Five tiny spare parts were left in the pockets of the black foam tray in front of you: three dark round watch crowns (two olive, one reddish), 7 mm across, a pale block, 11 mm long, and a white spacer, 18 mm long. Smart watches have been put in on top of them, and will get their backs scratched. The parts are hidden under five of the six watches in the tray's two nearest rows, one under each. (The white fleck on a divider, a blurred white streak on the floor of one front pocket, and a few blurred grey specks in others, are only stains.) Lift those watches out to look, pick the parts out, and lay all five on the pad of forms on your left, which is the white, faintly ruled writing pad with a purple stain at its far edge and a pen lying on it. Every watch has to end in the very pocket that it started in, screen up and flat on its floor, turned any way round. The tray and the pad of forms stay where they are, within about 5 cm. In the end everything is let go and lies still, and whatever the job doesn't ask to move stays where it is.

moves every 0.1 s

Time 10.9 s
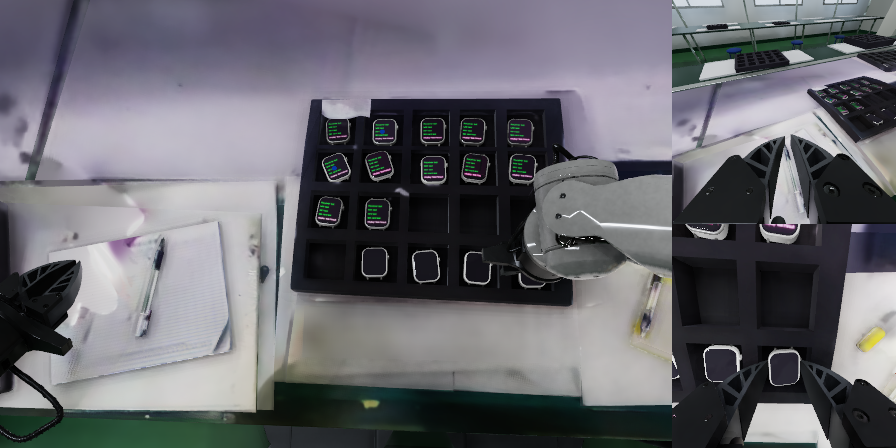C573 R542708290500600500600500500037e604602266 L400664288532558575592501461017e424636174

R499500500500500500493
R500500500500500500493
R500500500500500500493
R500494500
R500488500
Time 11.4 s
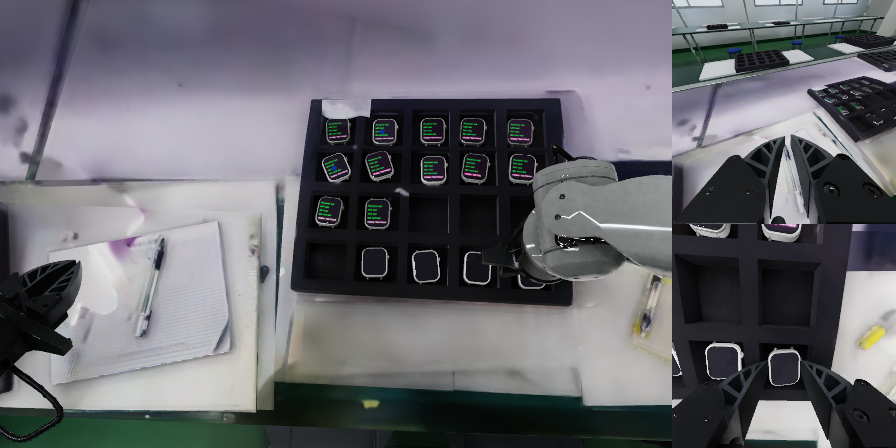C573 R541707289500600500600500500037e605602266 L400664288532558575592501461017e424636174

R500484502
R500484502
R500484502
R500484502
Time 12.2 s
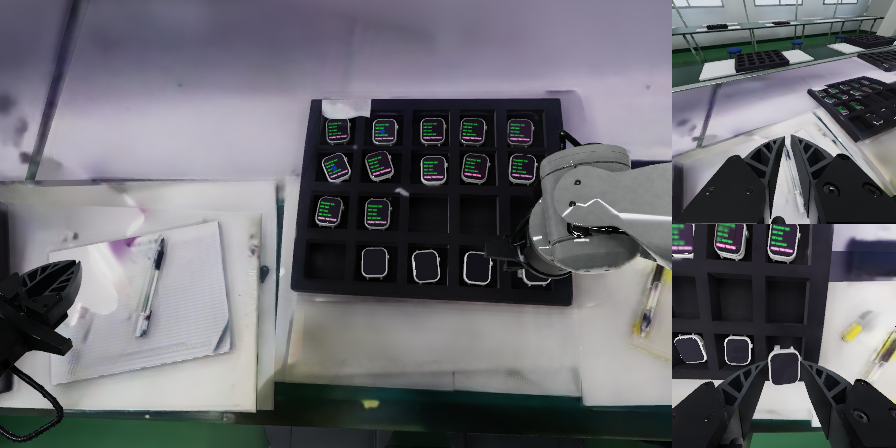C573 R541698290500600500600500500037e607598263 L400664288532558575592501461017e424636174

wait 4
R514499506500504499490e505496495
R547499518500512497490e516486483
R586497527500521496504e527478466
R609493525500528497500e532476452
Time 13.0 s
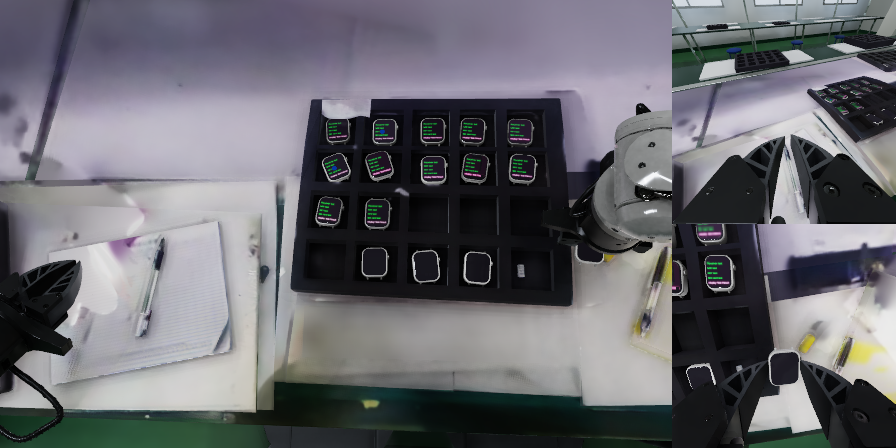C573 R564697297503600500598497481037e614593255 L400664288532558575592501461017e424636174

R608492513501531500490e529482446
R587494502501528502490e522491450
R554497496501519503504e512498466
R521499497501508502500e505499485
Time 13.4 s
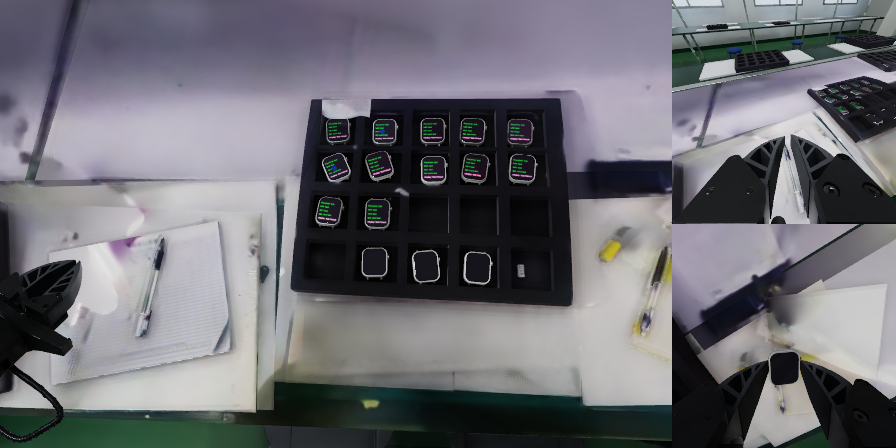C573 R594695298501600500587500451037e621588238 L400664288532558575592501461017e424636174

R504500498500501501490
hold
R500501500500500500504
hold
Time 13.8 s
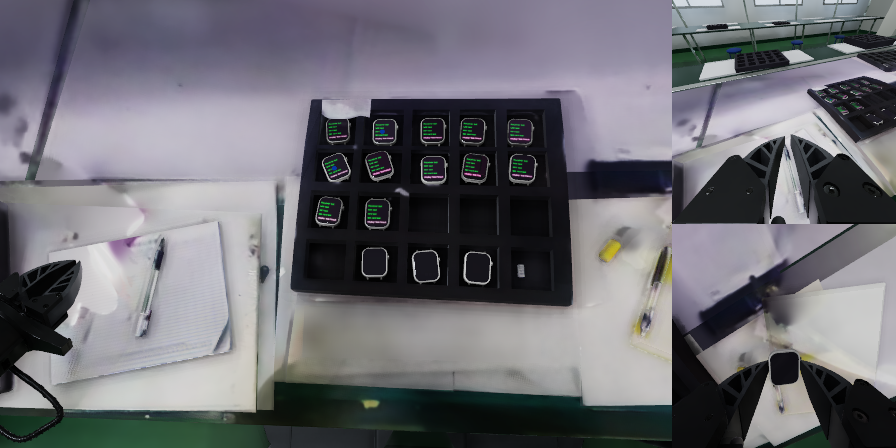C573 R594695298500600500587500450037e622588237 L400664288532558575592501461017e424636174

R500501499500500500490
hold
R500500500500500500504
L503499504501501499500e498500502
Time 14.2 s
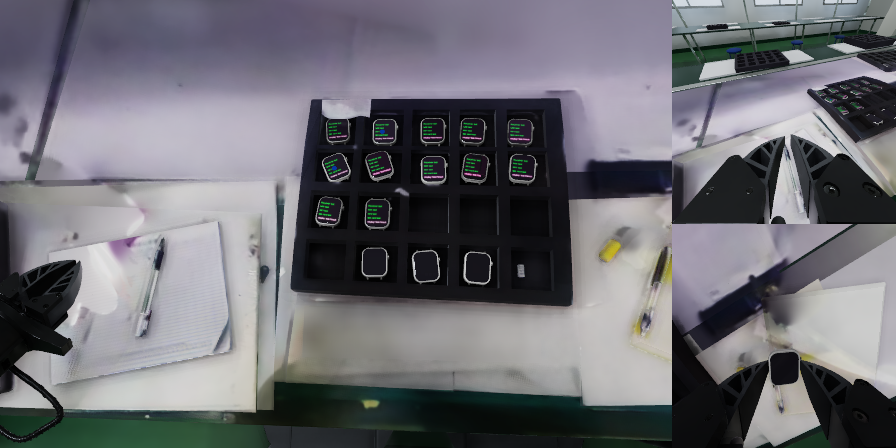C573 R594695298500600500587500450037e622588237 L400664288532557575592500461017e423637175

R500500500500500500490 L510496516503501497500e494502506
L520491531505502494500e488505512
R500500500500500500504 L532487544506503490500e483507519
L542485552506504487500e479508525
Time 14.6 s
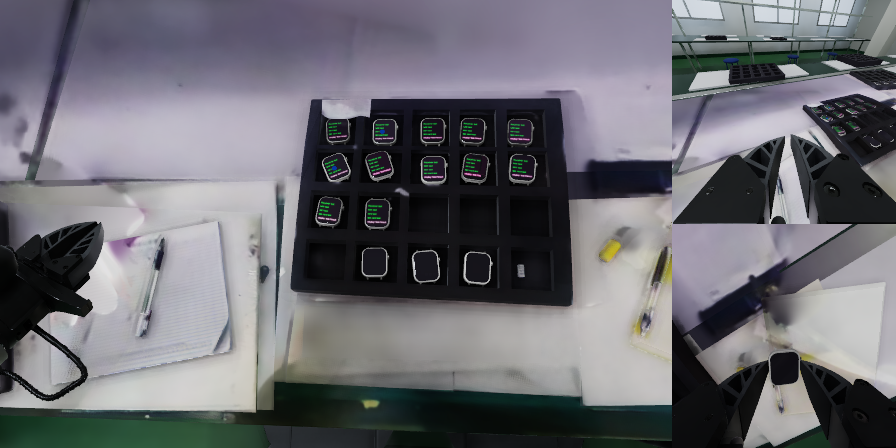C573 R594695298500600500587500450037e622588237 L409660302539548578591493459017e418638180

R500500500500500500490 L550485553505505486500e476507529
L557487551502505486500e474505533
R500500500500500500504 L562493546497506486500e472502536
L564501537493507488500e471498539
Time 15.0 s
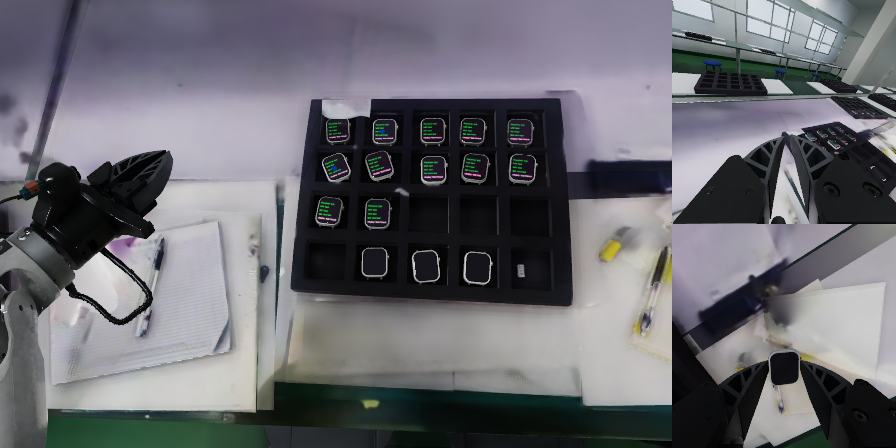C573 R594695298500600500587500450037e622588237 L432657321553539575585474454017e408639193

R500500500500500500490 L562511526489507492500e471494539
L559521514485507496500e473491538
R500500500500500500504 L552530503482507499500e474488537
L541536492481507503500e476485534
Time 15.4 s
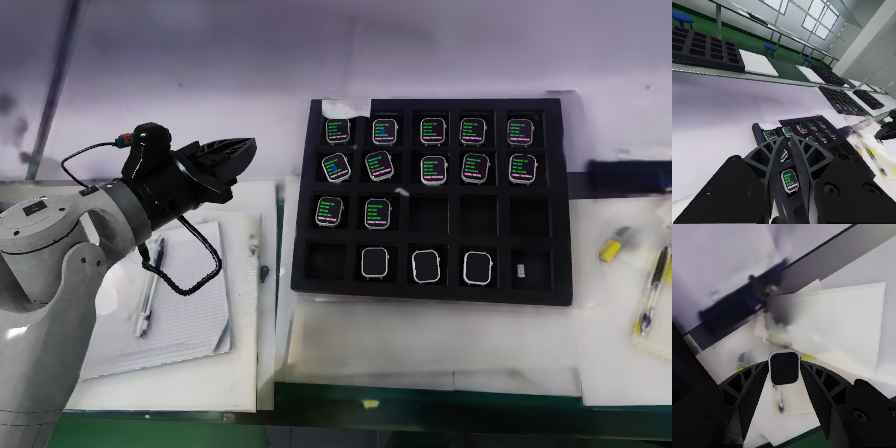C573 R594695298500600500587500450037e622588237 L455668325561552560579458456017e398636208

R500500500500500500490 L528540484481506507500e479483530
L517540479482505509500e482482526
R500500500500500500504 L507537476483504510500e485483521
L500531477486503509500e488485516
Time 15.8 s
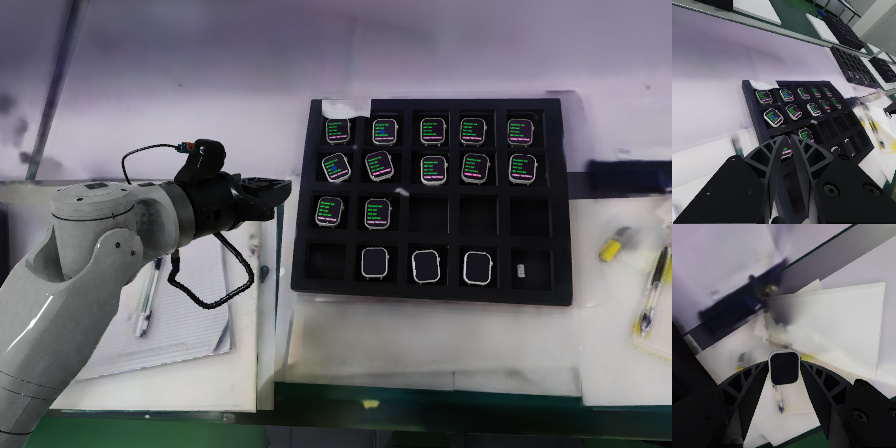C573 R594695298500600500587500450037e622588237 L461684316557572540582457462017e391629217

R500500500500500500490 L497522482490503507500e491488511
L496514489494502505500e495493507
R500500500500500500504 L498505497e498497503
hold
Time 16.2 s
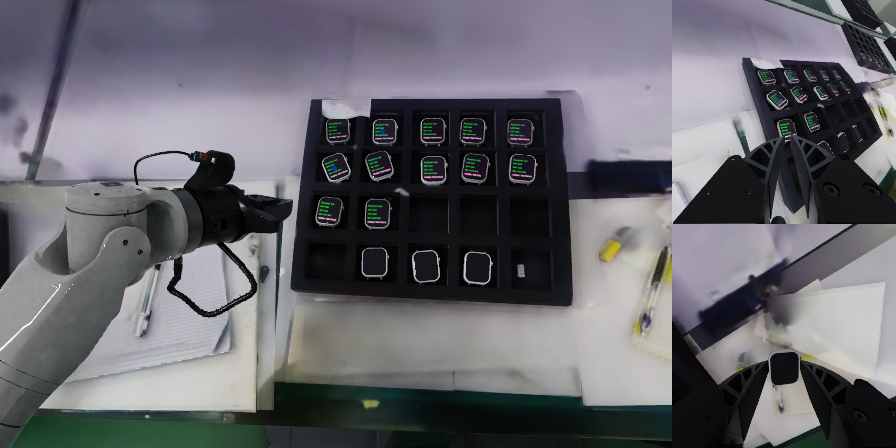C573 R594695298500600500587500450037e622588237 L460689312553578534584459464017e389626220

R500500500500500500490
hold
R500500500500500500504
L502500501500500499500e500501501
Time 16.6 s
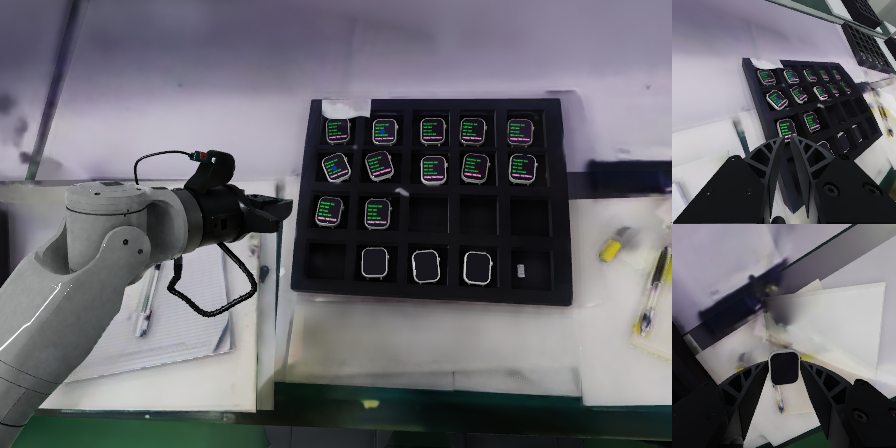C573 R594695298500600500587500450037e622588237 L460689312553578534583459464017e389627220

R500500500500500500490 L509500505500498497500e503505503
L521500511500495493500e508512507
R500500500500500500504 L534500515499493489500e513518512
L545499519498493487500e518522517
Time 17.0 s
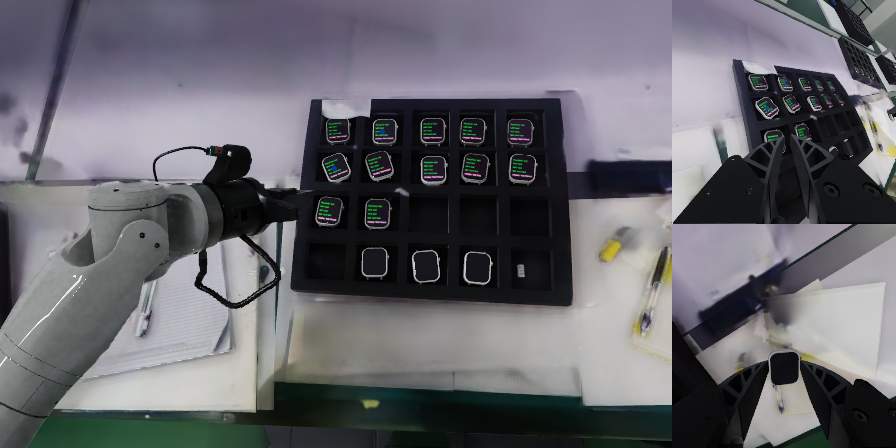C573 R594695298500600500587500450037e622588237 L469690316558573537581449471017e393631224

R500500500500500500490 L555497521496492486500e523525524
L567495522495492485500e527526531
R500500500500500500504 L578493519493494485500e532524537
L587492512490496487500e537521544
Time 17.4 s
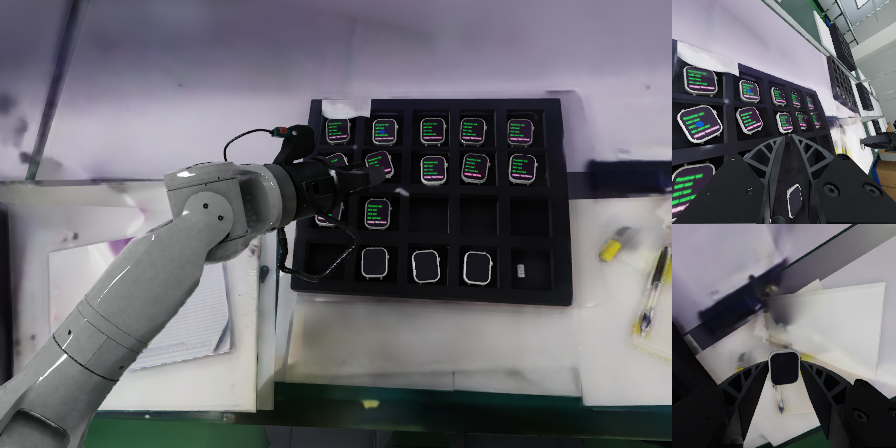C573 R594695298500600500587500450037e622588237 L496690323567564536572432487017e404640236

R500500500500500500490 L593490504488499490500e541515549
L596489494487502493500e544508553
R500500500500500500504 L594490483486504498500e547499556
L587494471486507505500e549491557
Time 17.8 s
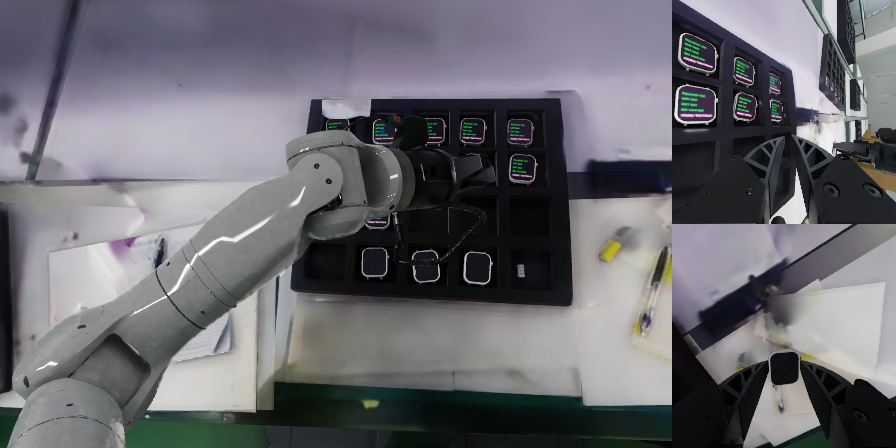C573 R594695298500600500587500450037e622588237 L532689317571568521569427502017e422643256

R500500500500500500490 L574498462488510511500e550482555
L558502457490511515500e550475551
R500500500500500500504 L539507457492510520500e549469545
L520510462495509524500e547465539
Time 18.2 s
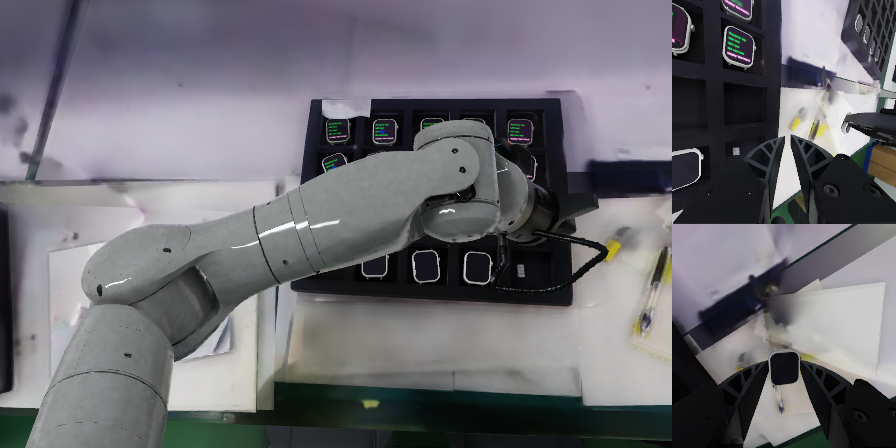C573 R594695298500600500587500450037e622588237 L551693299552585500585448504017e441633275

R500500500500500500490 L503511469498508526500e544462533
L489511478501506526500e540462526
R500500500500500500504 L481508487503504525500e535464519
L478504494503502523500e531468514
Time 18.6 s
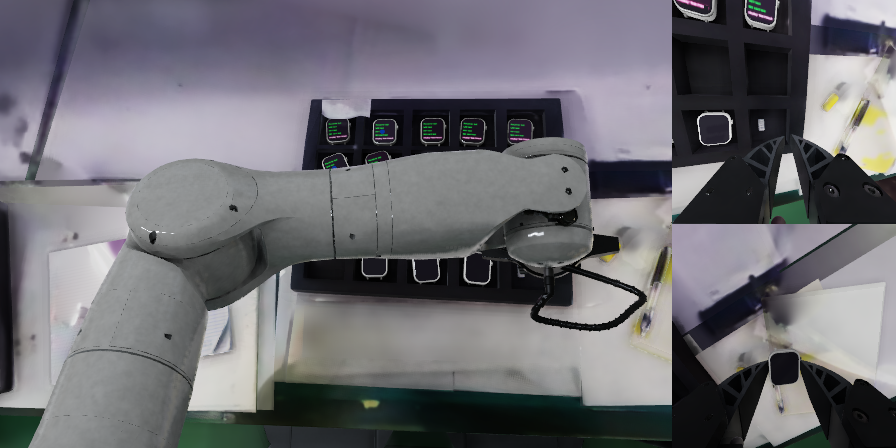C573 R594695298500600500587500450037e622588237 L545698290517598496598483498017e456620285

R500500500500500500490 L479501499504501519500e525473509
L483500502504501514500e518480506
R500500500500500500504 L490499502503501508500e510488503
L498498502e504494501
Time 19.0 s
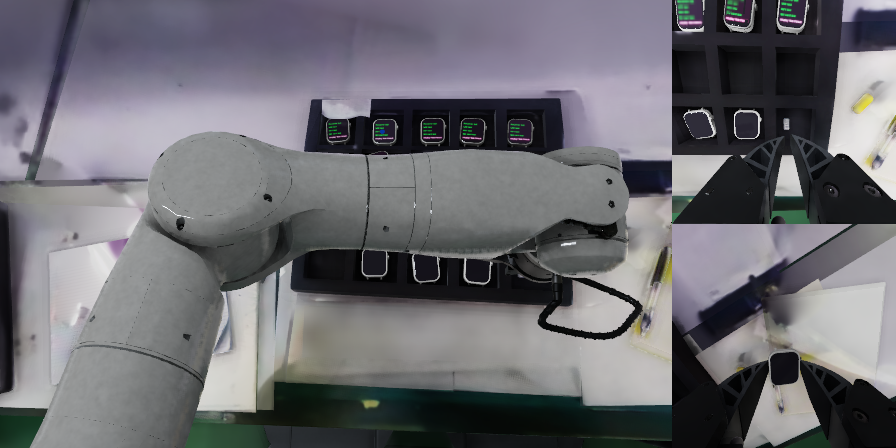C573 R594695298500600500587500450037e622588237 L539699290500600500600500497017e462613287

R500500500500500500490
hold
R500500500500500500504
hold
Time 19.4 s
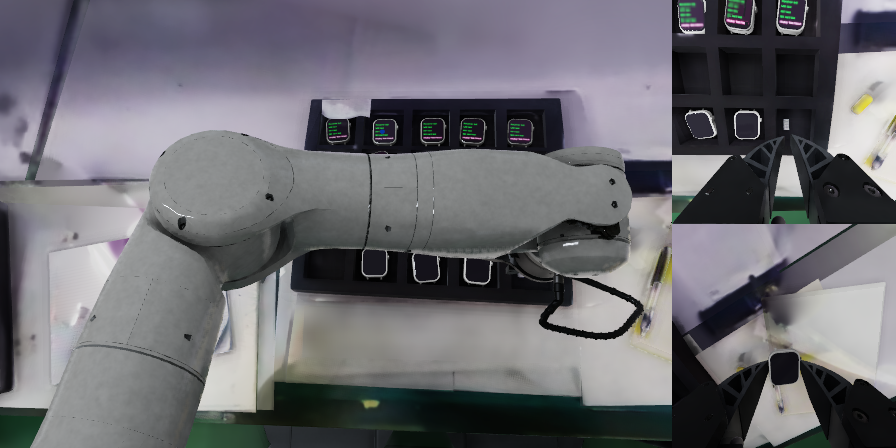C573 R594695298500600500587500450037e622588237 L539698290500600500600500497017e463612287

R500500500500500500490
hold
R500500500500500500504
L500505501
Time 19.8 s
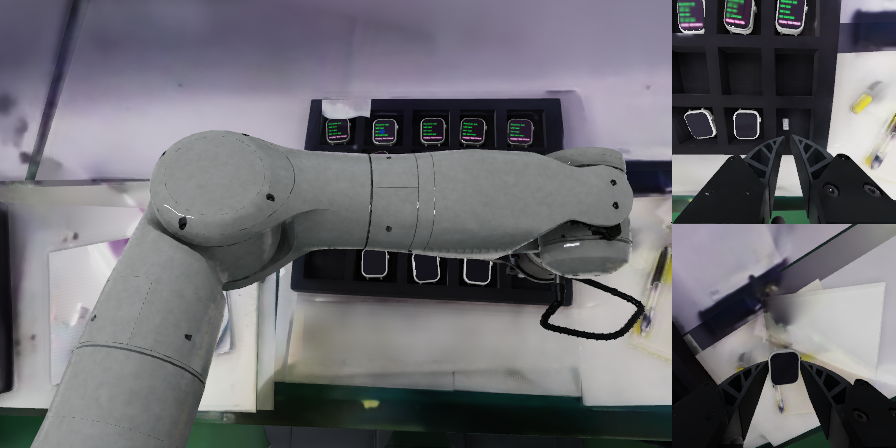C573 R594695298500600500587500450037e622588237 L539699290500600500600500497017e463612287

R500500500500500500490 L499509503
L499511502
R500500500500500500504 L500510501
L501509500
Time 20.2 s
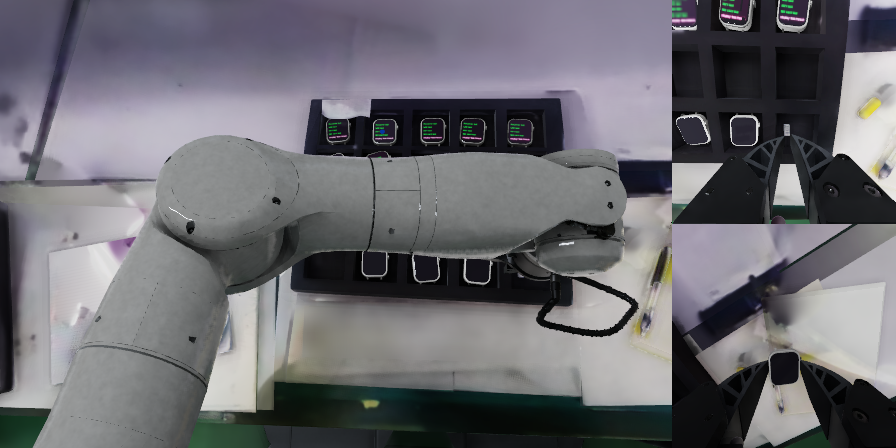C573 R594695298500600500587500450037e622588237 L539702291500600501600500498017e463614286

R500500500500500500490 L500508500
L500508500
R500500500500500500504 L500505500
L501504500
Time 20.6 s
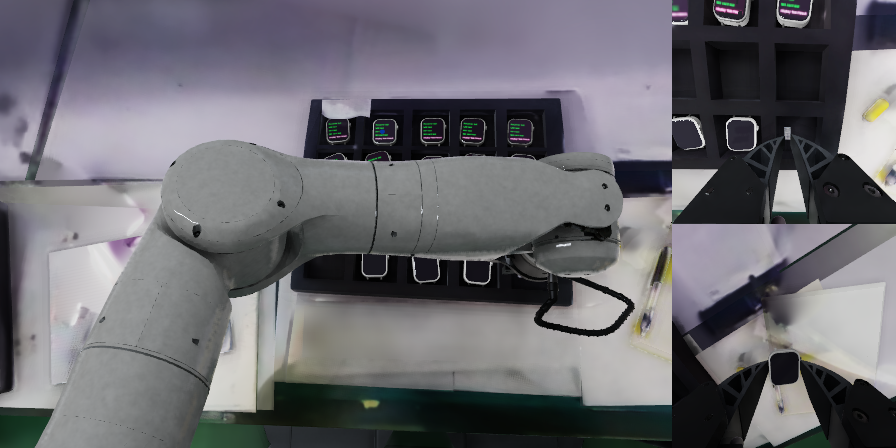C573 R594695298500600500587500450037e622588237 L539705291500600500600500498017e464615286

R500500500500500500490 L501505500
L500506499
R500500500500500500504 L500505499
L500505499
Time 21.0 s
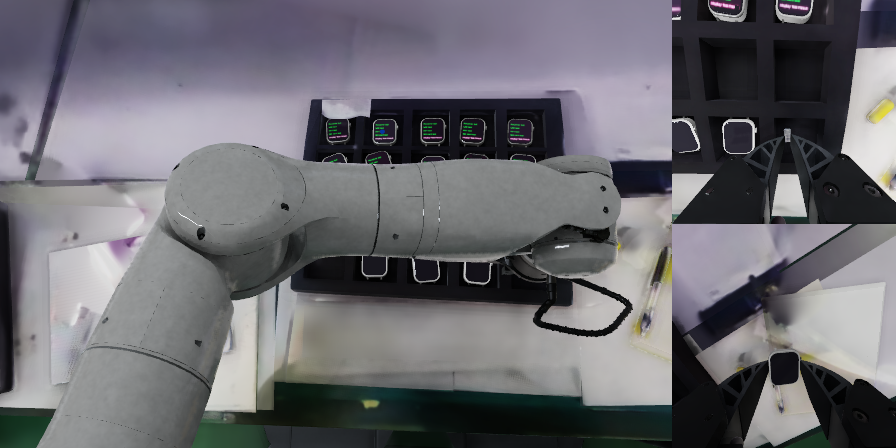C573 R594695298500600500587500450037e622588237 L539706291500600500600500498017e464615285

R500500500500500500490 L501505500
L501505499
R500500500500500500504 L501504499
L500504499
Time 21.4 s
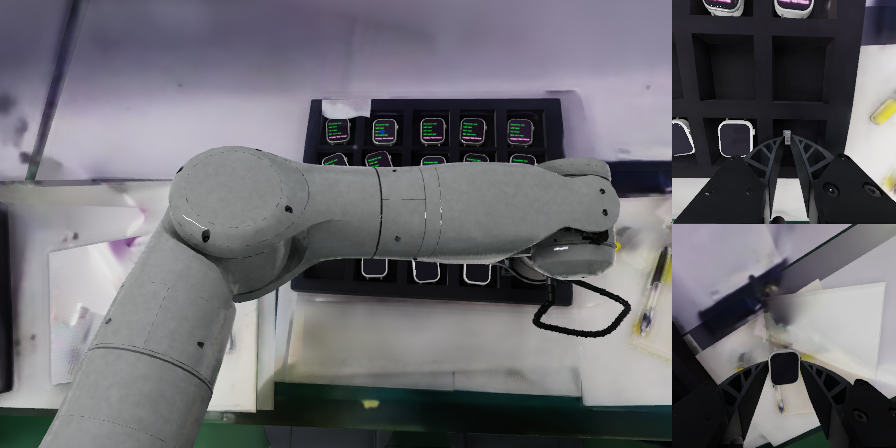C573 R594695298500600500587500450037e622588237 L539708291500600500600500498017e464616285

R500500500500500500490 L500504500
L500505500
R500500500500500500504 L500505500
L500504499
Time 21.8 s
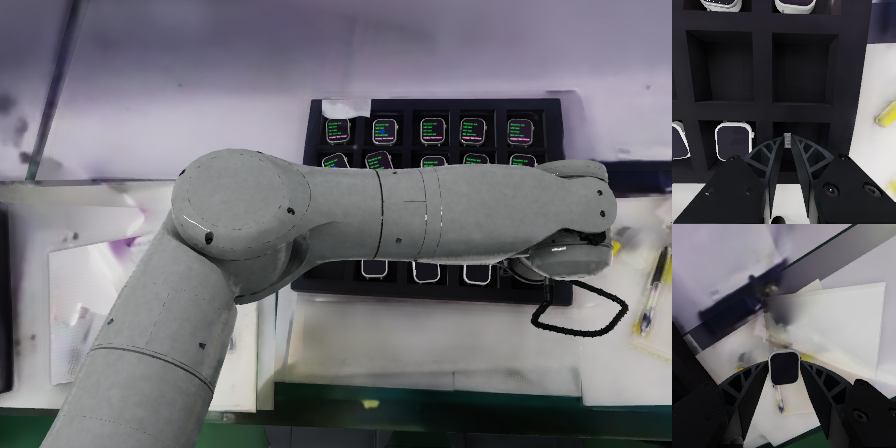C573 R594695298500600500587500450037e622588237 L539709292500600500600500498017e465617285

R500500500500500500490 L501504499
L501503499
R500500500500500500504
hold
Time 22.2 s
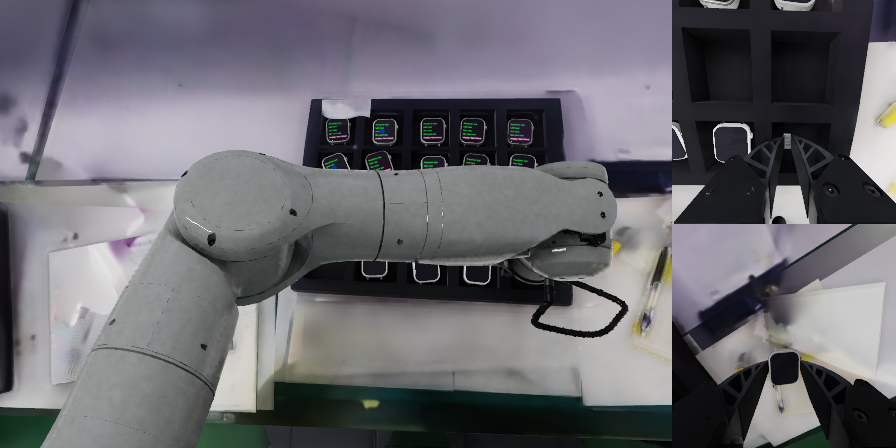C573 R594695298500600500587500450037e622588237 L539710291500600501600500498017e465617285

R500500500500500500490
L500501499499500500490
R500500500500500500504 L500501499499500500490
L498501500500500500495
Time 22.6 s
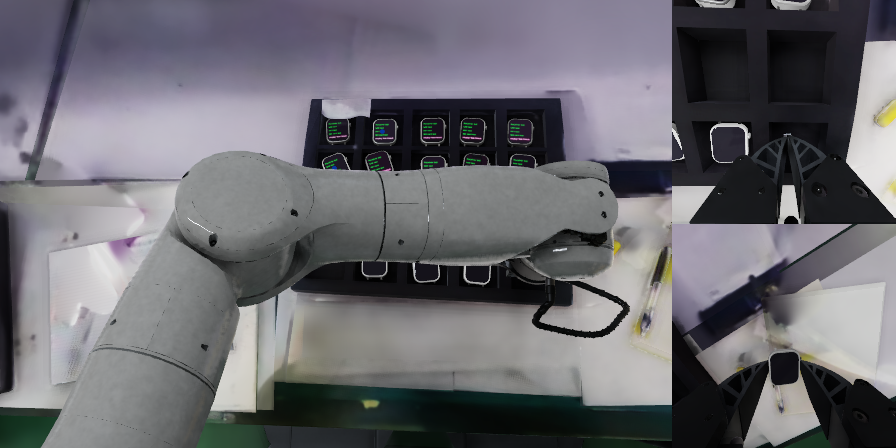C573 R594695298500600500587500450037e622588237 L539710291500600500600500497008e465617284

R500500500500500500490 L498501500
L498501500
R500500500500500500504 L498501500
L498495500
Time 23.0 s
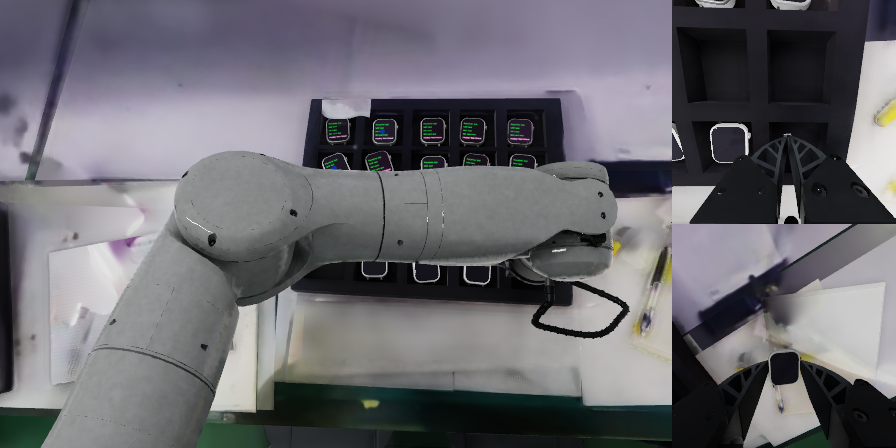C573 R594695298500600500587500450037e622588237 L539710291500600500600500497008e465617284

R500500500500500500490 L498489500
L501484501
R500500500500500500504 L503482502
L503482502
